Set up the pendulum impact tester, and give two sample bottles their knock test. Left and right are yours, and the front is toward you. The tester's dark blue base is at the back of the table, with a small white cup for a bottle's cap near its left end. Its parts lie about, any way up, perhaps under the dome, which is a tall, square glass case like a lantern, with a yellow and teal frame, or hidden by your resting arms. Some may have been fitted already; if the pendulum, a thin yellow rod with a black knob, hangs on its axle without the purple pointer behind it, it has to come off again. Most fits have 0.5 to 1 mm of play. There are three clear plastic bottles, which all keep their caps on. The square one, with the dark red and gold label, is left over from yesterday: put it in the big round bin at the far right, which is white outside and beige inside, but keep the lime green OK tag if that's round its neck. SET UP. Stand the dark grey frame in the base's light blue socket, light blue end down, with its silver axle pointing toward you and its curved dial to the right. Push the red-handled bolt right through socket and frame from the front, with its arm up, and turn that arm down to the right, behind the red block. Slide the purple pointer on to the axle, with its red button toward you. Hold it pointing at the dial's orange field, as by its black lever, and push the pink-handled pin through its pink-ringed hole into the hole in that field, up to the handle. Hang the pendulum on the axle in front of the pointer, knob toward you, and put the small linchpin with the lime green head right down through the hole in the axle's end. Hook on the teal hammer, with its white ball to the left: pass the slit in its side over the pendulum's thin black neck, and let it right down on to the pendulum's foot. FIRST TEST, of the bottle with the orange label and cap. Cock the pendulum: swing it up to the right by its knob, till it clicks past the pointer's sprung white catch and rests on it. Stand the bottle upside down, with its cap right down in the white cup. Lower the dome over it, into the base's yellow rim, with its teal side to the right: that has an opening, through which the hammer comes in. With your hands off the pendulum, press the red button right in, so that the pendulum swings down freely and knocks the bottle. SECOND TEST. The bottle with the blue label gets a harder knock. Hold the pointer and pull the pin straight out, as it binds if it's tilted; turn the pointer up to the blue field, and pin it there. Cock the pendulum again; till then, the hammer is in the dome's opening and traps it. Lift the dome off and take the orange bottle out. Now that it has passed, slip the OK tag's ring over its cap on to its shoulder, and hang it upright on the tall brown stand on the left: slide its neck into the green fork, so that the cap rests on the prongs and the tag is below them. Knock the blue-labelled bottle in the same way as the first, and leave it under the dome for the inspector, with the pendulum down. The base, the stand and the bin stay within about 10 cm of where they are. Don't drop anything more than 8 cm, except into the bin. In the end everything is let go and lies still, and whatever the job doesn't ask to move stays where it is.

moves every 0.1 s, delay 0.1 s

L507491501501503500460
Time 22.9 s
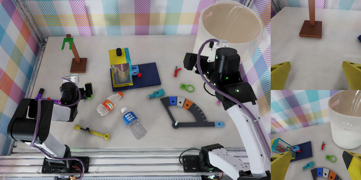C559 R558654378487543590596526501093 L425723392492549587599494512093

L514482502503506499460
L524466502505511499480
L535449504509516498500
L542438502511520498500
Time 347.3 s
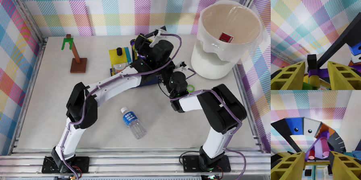C559 R523684405470495595494600503043 L507661414475516595582556512040

R489513516495497497500 L498498505
R489514516495497497500 L500498502
R488513516495497497500
R489513516495497497500
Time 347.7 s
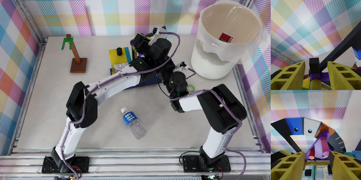C559 R523684405470495595494600503043 L506661415474515595582555513040

R489514516495497497500
R489514516495497497500
R500500500500500500500 L500500500
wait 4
R501506501499497498500 L498500501500498500500
R501511499497493497500 L497500503500495499500
R501513501497492496500 L495501504501493499500
R499514502496491495500 L491504503500491499500
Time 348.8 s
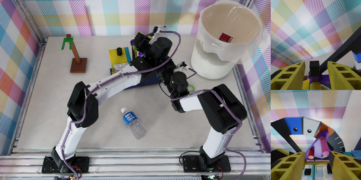C559 R524685406467496594495600502043 L508659417474514596584553515040

R495512505497493496500 L489508501499491501500
R492512508497495496500 L489507499498493501500
R491511511497496496500 L489506498498494502500
R491510514497497496500 L489505498498495502500
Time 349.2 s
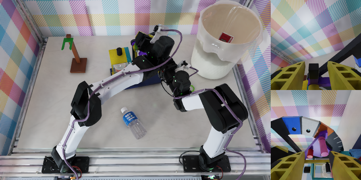C559 R524686406463496593495600502043 L508660417471514595583552517040

R491510515497498496500 L489504498499495502500
R490510518497498496500 L491504499499496501500
R490508519498498497500 L494503499
R493511514497499497500 L497502499
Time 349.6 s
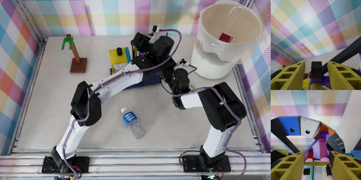C559 R522685409462496593495600502043 L505660417467515593582553520040

R495512511497499496500
R496512508497499496500
R497511507498499497500
R497511507498499497500
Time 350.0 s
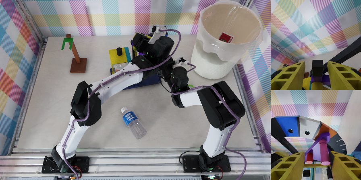C559 R522685410462497592495600501043 L505661417467515593582554521040

R497511507498499497500
R498509506498499497500
R499506503
R499503501
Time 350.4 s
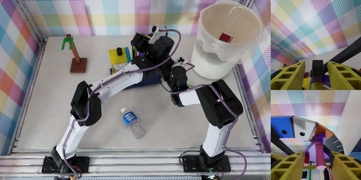C559 R521688411461499592497600499043 L505661417467515593582554521040

hold
hold
hold
hold
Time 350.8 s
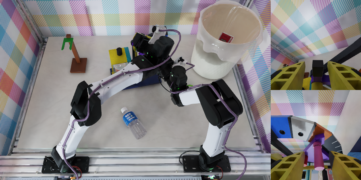C559 R521688411461500592498600499043 L505661417467515593582554521040

hold
R500499500500500500460 L501500500500500500460
R500499500500500500460 L502501500500500500460
R500499500500500500479 L502500500500500500483
R500499500500500500488 L502500500500500500483
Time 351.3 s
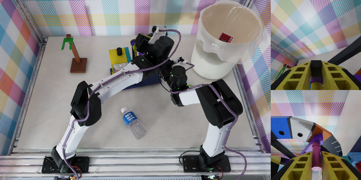C559 R521688411461500592498600499013 L505661417467515593582554520018

R500499500500500500488 L502500500500500500483
R500499500500500500488 L502500500
L502500500
L502500500
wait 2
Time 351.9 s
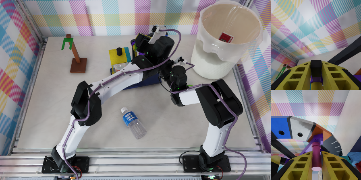C559 R521688411461501592499600499013 L505661417467515593582554520018

hold
R501500496
R502500493
R503501489
R504501486
R505502482
R507502481
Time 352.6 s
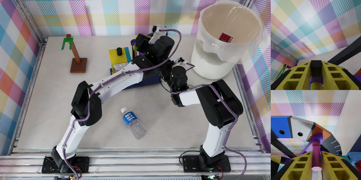C559 R522689410461500592499600499013 L505661417467515593582554520018

R507502479
R506502479
R506502480
R505502484
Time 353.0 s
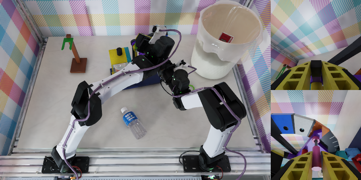C559 R523689406460500592499600499013 L505661417467515593582554520018

R504502485
R504501485
R505501484
R505501483
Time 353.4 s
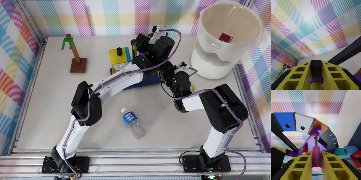C559 R523689403460500592499600499013 L505661417467515593582554520018

R505501485
R504500489
R504496492501503502490
R504494493502503502490
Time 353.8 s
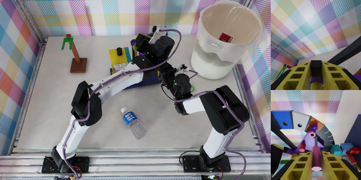C559 R523691402459502591499600497013 L505661417466515593582554521018

R504494493502503502490
R505494493502503502490
R505492495502502502490
R503491498503502502490
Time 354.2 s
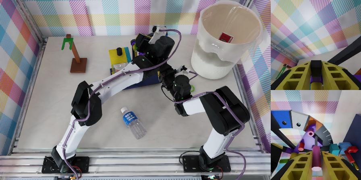C559 R524691400461503592500600497013 L505661417466515593582554521018

R502492499503501502490
R501496499
hold
hold
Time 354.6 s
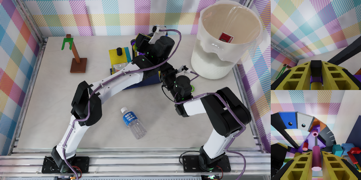C559 R525689400462500592499600499013 L505661417466515593582554521018

hold
hold
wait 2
R502493498 L499499500501501496490
R504484496499501501490 L497498500502501492490
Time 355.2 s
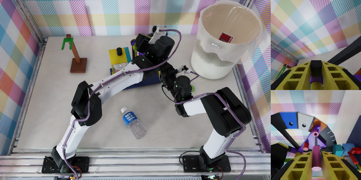C559 R525688400462499592498600500013 L505661417466515593582554521018

R506477495 L495496499503501487490
R508478496498502499490 L492495498505502482490
R508485500495502498490 L490494498506502476490
R508492504493502497490 L489494498506502474490
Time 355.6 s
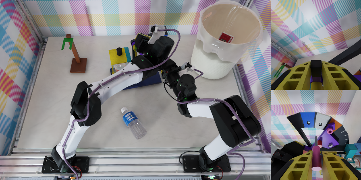C559 R526676397462493592495600505013 L504660416467515593586544523018

R506497507493502497490 L491496500504503479490
R504495509495501497490 L491496500504503480490
R505494510495501498490 L491497500503503481490
R506492510496501498490 L492497500503503482490
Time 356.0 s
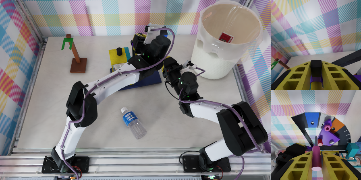C559 R527675397463497593496600502013 L502659416469516594592530525018

R504489509497500498490 L492498500503503484490
R503490508 L493498500502503486490
R501495507 L492498500503503483490
R500498506 L490498500504503480490
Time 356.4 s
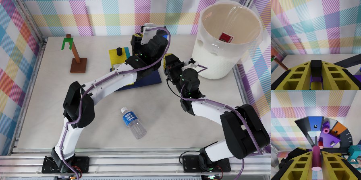C559 R529672398464498593496600501013 L501659416471517594594521526018

R499499505 L491498500503503481490
R499497505 L491499500503503483490
R499496505 L492499500502503484490
R499497504 L493499500502503486490
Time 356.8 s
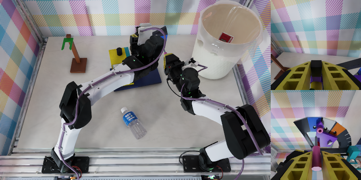C559 R529672399464499593497600500013 L499658415473517595596507526018

R499499502 L495499501501503490490
L496500501501503492490
L496499501500503493490
L496500501500503493490
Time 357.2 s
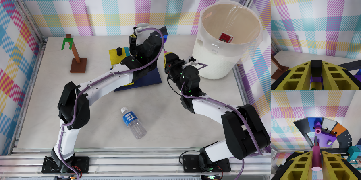C559 R529672399463501593498600498013 L499658415473517595596504526018

L496499501500503494490
L497499501500503495490
L499499501500502498490
hold
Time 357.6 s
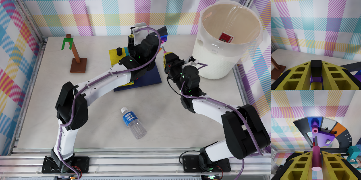C559 R529672399463501593498600498013 L498658416476518595597497525018

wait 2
R502499504
R503498507
R503498508
R500502508
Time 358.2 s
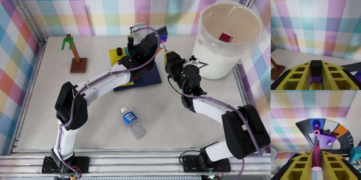C559 R530669401464498593497600500013 L498658416476519595597497525018

R497507509
R496511510
R496513510497499499490
R496513507
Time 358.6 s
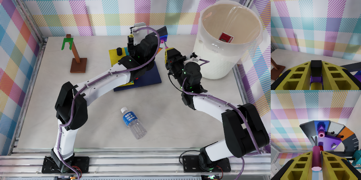C559 R530668403464498593497600501013 L498658416477518595597497524018

R497511505
R497511504
R497512504
R497512504
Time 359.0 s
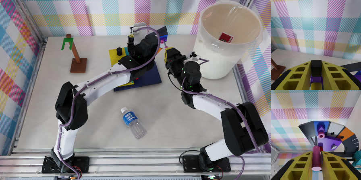C559 R530668403464498593497600501013 L498658416477519595597498524018

R498512504
R498509502
R499504501
hold
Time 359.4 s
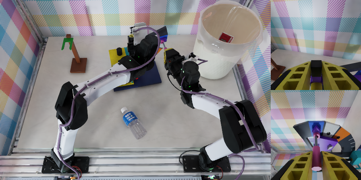C559 R529671404463500593497600499013 L498658416477519595597498524018

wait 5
R499499502
R498500505
R498499507
R498498508
R500499505
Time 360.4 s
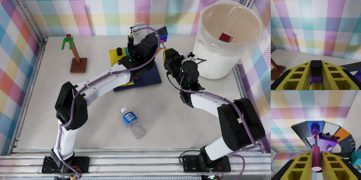C559 R528671406463500593497600499013 L498658416477519595597498524018

R500499503
hold
hold
R499499506
R498499512
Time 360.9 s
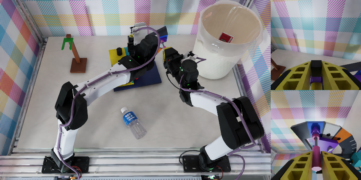C559 R528671406463500593497600499013 L498658416477519595597498524018

R497499515
R497499513
R498500510
R499500506
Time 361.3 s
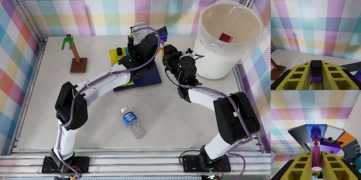C559 R527671411463500593497600499013 L498658416477519595597498524018

R499500506
R498500507
R498500509
R498501509
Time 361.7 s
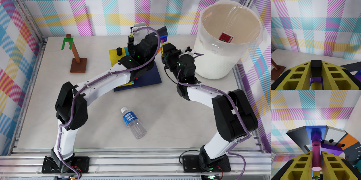C559 R526671413463500593497600499013 L498658416477519595597498524018

R499500505
R499500505
R499500505
R499500505
R499500505
R499500505
R499501505
R499501505
R499500505
R499501505
R499500505
R499500505
R499500505
R499501505499501500540 L500500500500500500540
R499501505499501500540 L500500500500500500540
